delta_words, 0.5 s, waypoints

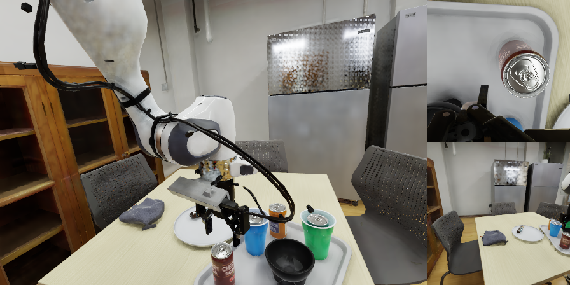R -13 357 450, -3 100 -1, -79 -2 61, 80. Camera 501, -2 24 97, 100 10 0

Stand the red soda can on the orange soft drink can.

R left 6 down 3 near 1 tipaway 1 tipright 2 close 1
